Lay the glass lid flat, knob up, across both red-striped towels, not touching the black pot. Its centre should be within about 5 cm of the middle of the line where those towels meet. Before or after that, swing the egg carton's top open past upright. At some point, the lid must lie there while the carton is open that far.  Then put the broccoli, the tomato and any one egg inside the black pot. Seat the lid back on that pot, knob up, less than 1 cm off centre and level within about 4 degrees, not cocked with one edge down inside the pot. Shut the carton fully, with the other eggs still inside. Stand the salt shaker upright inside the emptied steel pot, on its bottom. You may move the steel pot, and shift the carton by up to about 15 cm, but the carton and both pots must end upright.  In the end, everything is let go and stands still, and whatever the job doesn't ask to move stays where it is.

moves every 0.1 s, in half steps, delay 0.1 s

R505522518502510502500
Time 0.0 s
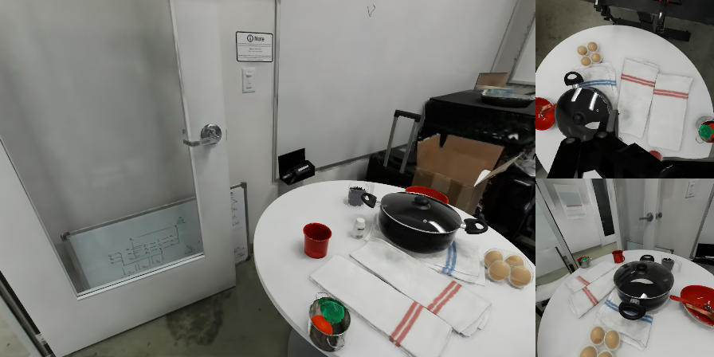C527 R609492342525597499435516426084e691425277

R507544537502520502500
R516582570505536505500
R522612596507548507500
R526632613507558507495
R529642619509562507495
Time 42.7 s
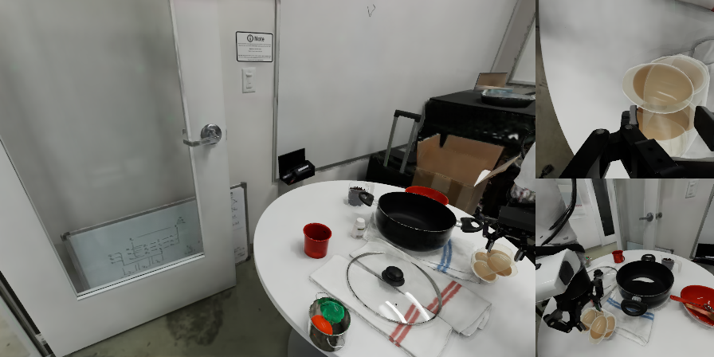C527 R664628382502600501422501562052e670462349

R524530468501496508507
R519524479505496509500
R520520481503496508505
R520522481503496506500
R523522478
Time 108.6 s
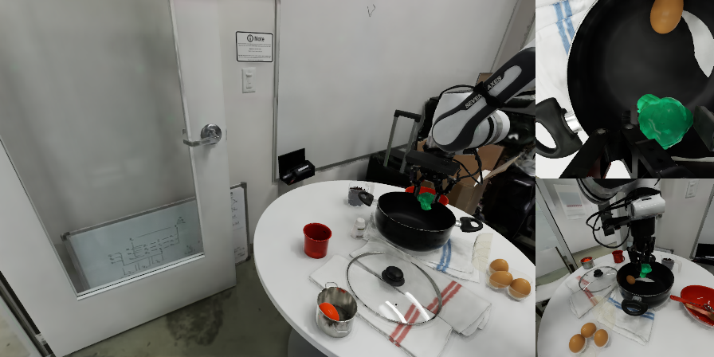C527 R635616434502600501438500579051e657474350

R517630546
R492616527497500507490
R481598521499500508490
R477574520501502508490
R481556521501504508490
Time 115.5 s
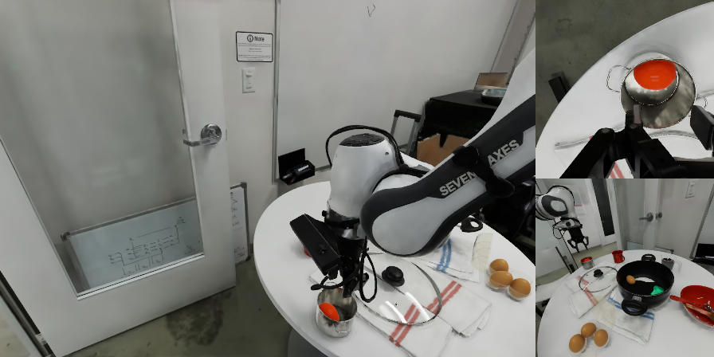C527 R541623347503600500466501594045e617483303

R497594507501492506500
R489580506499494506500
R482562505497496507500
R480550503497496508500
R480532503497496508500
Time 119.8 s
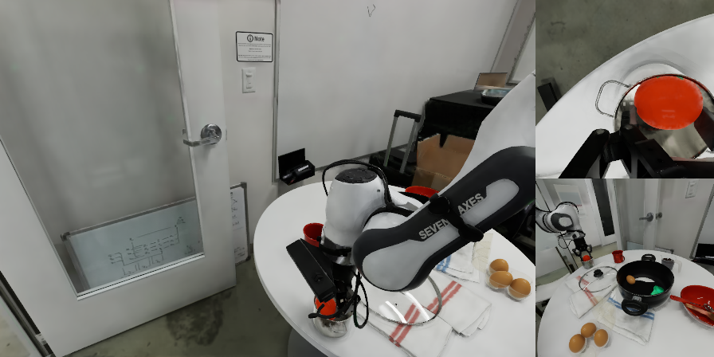C527 R537631347498600500463499593052e615492305

R525422494
R527448494
R526464496
R522468499
R518468501
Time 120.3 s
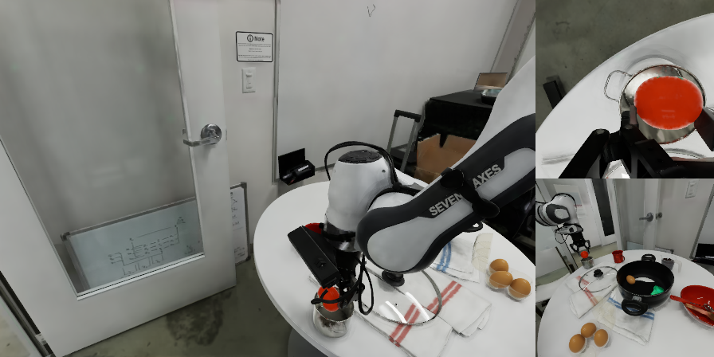C527 R539627346499600500463500593052e616485304

R514468500
R510474499
R506484499
R504494499
hold
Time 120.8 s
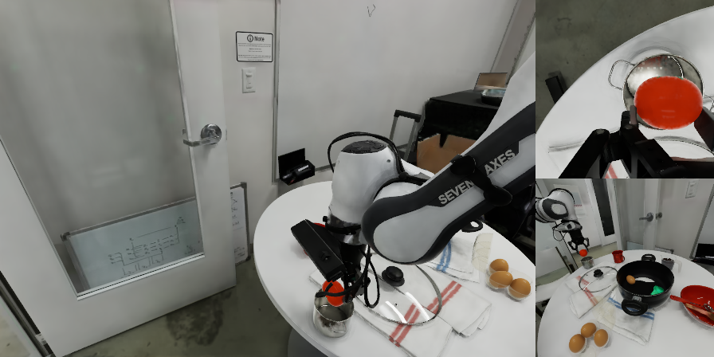C527 R541622346500600500463500593052e617482303

R500508502
R496508503
R494506503
R494504503
R495504505
R495504505
R495504505
R495504505
R506486515502494502490
R520466525502490502490
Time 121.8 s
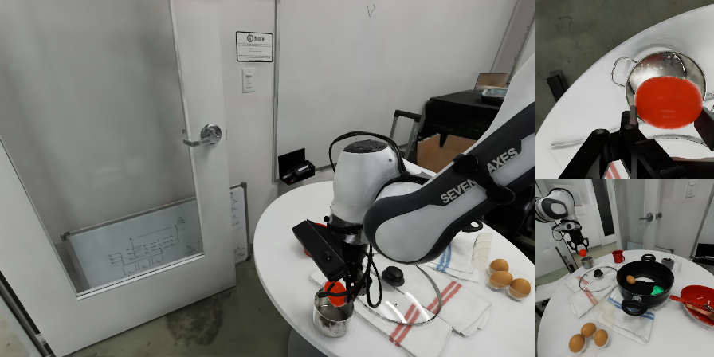C527 R541622346501600500463501593052e618480304

R557458557500476502490
R592452580500466502490
R627460599498462502490
R646468604498460502490
R650474600496460503490
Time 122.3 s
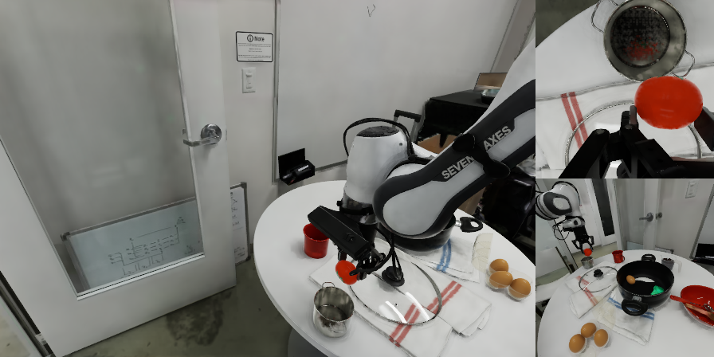C527 R559619366502600502443500582052e623475312

R646478590496460503490
R639480585496462503490
R635480584497462505490
R633480584497462505490
R632480586497460505490
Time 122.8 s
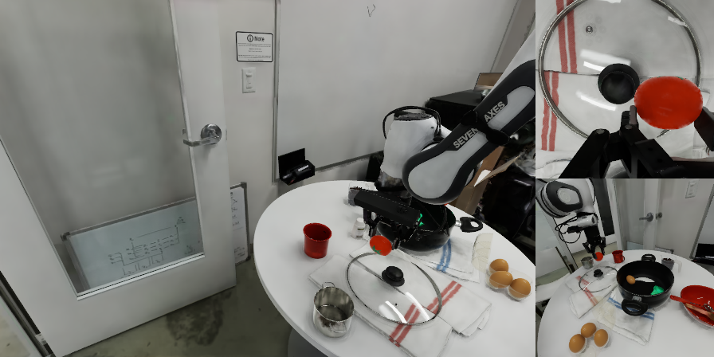C527 R583618386503600501426501567052e633469326

R630480590497460505490
R628480591497460507490
R626482593499462506490
R624482593499462506490
R623490594499460506490
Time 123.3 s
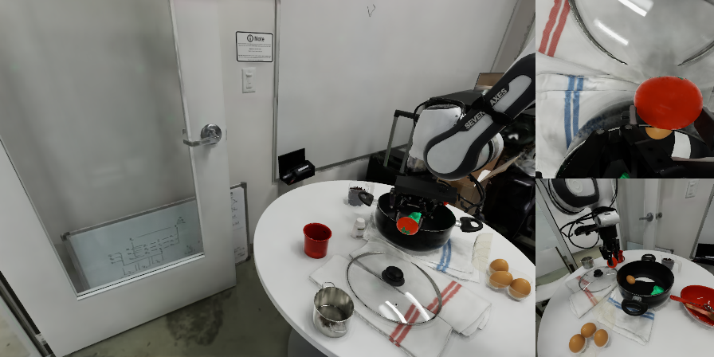C527 R613618409502600500411502545052e648468341

R619498594499458506490
R604534590501454506490
R589570584501452504490
R555604561501456504490
R524624543501462504490
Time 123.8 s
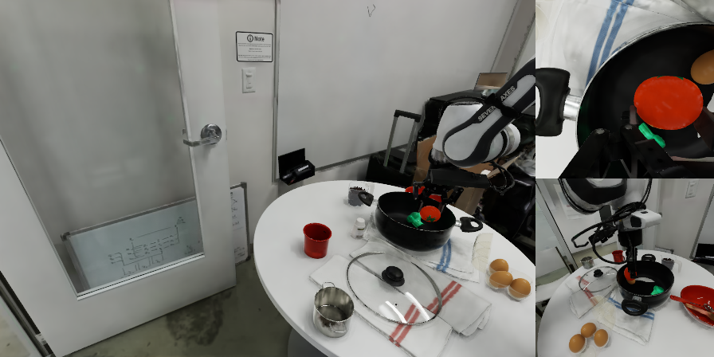C527 R635623423502600499402502520052e659473350

R495618525501472506490
R482602517503480506490
R478576515503488506490
R482556517503494506490
R484532518503498506490
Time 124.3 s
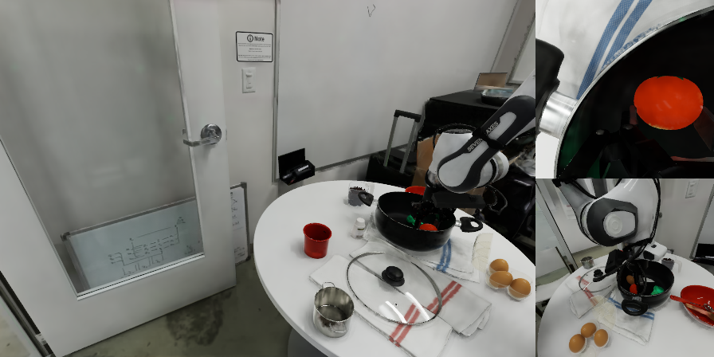C527 R636642424502600498400502507052e661487357

R488516518505500505490
R490504514505500505490
R491500509
R493502507503500504514
R493502505503500504508
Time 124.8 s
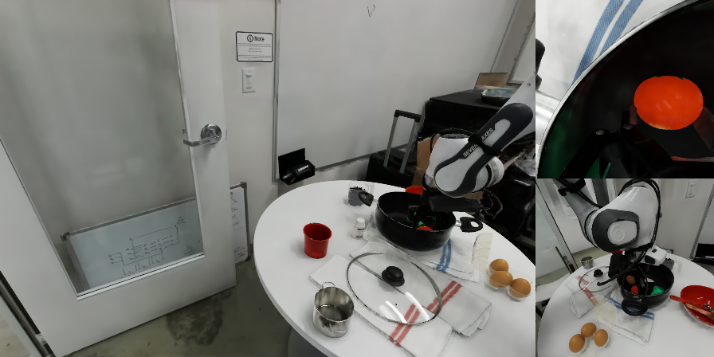C527 R635643426501600499400501507054e661490358

R495502505501500504508
R496502503
hold
hold
hold
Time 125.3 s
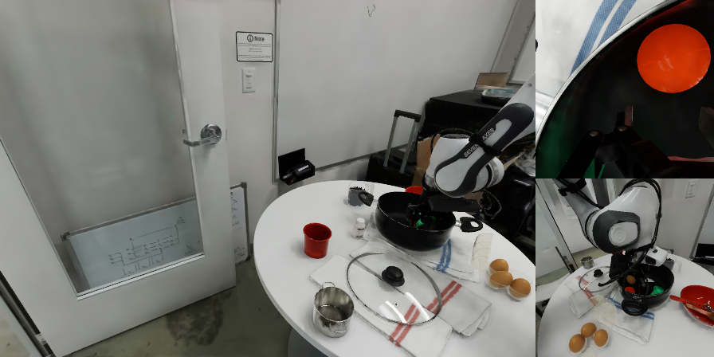C527 R634643427500600500400500507059e662491358

hold
hold
hold
hold
hold
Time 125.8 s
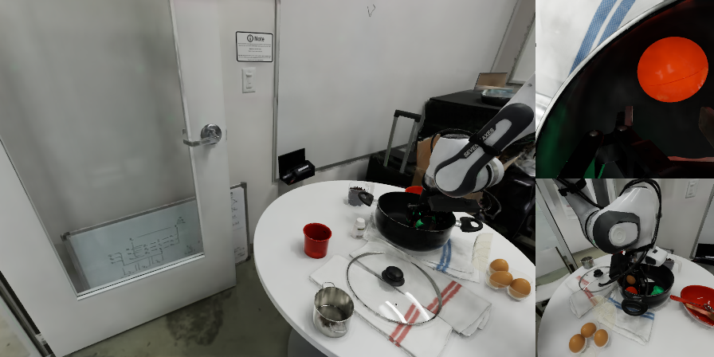C527 R634644427500600500400500507059e662491358

hold
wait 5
R500472500
R500444500
R490402487500490500500
R484366470500478498500
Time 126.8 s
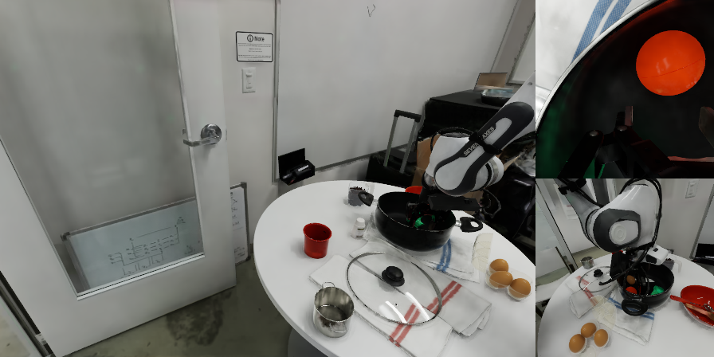C527 R632638429499600502400499504059e661485356

R455366426497464496500
R433378384495454497500
R412412351493452497500
R406442336493454495500
R406464336495456497500
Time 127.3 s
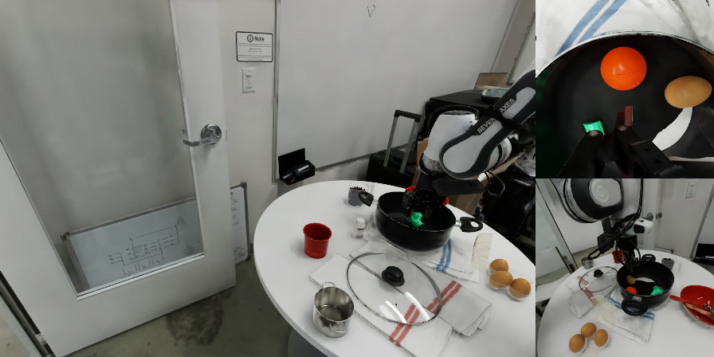C527 R617623414499600501402499479059e657473350

R407474344497458496500
R408478354500458498505
R407478360502460500505
R415476375502464500505
R423476386502468500500
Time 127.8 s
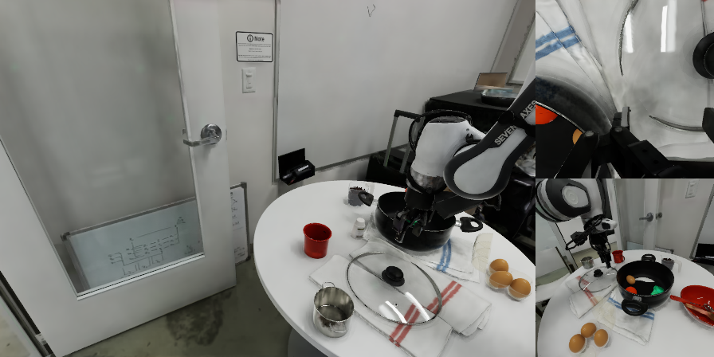C527 R595622387500600499412499452065e647467340

R445476411502476500500
R462478433502482500500
R486480462502492500500
R502480484
R511482494
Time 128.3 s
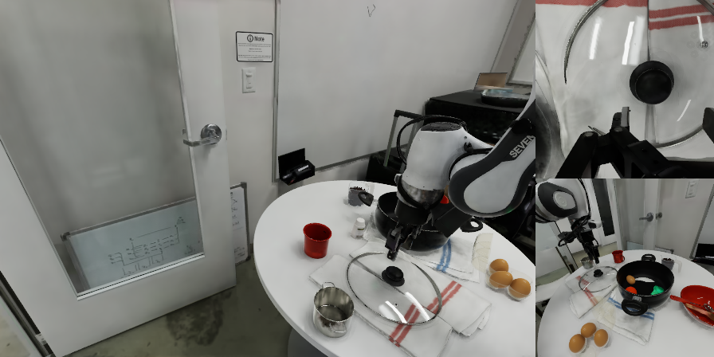C527 R585622374500600499420499441065e642466334

R514482496
R514482496
R514482496
R512484498
R510488499
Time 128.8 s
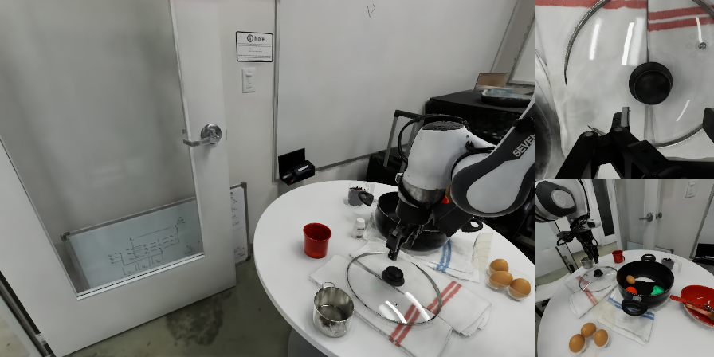C527 R586620374500600500419499441065e642465334

R506492499
hold
hold
R498504502
R498504502
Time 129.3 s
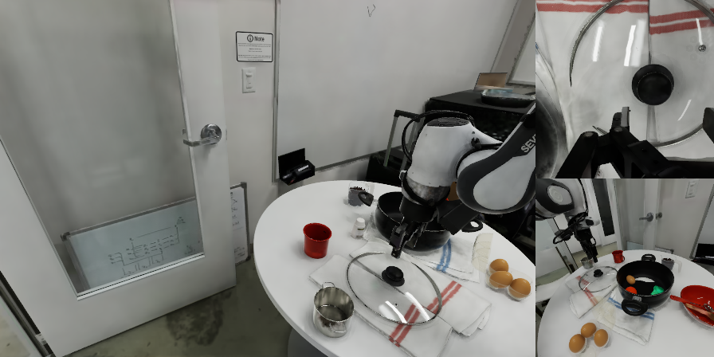C527 R587619374500600500419500442065e642465334

R498504502
R498504502
R498504500
R498504500
R496504501
R498504500
R496532503
R496560503
R496582503
R493596505
R491588507
R487576508
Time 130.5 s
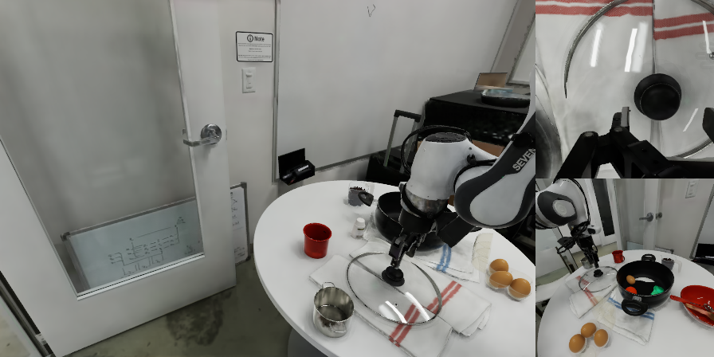C527 R589630373500600499419499442065e640471336

R485560510
R485550510
R487534510
R489522508
R491512507
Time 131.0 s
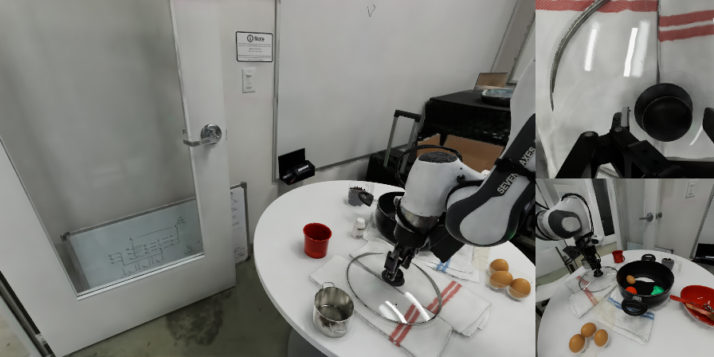C527 R588638373499600499419499441065e637479338

R493506507
R495504505
R496504503
R500502500500500498460
R502502500500500498460
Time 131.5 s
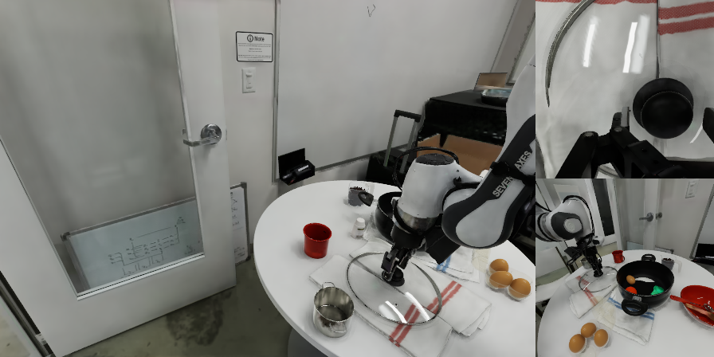C527 R587639374499600500419500442058e636480338

R504500499498500498460
R504500497498500498460
R502498498498500498460
R502498498498500498460
R502498498498500498460
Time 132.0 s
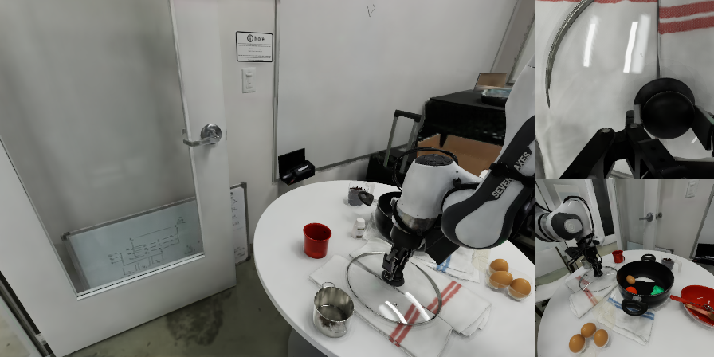C527 R587639374499600501419500442045e636480338

hold
hold
hold
hold
R502484498
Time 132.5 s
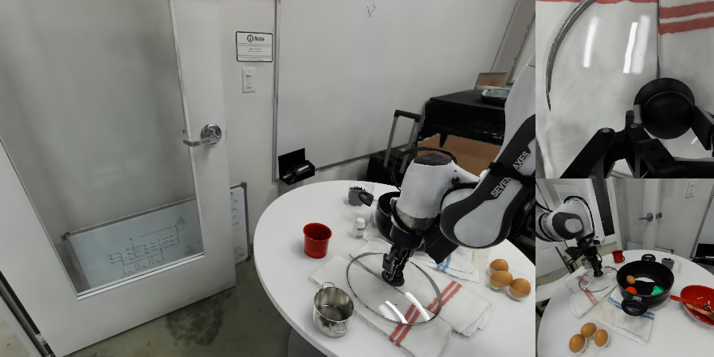C527 R587639374500600500419500441045e636480337

R502470498
R502448498
R502426498
R500406498
R499392496
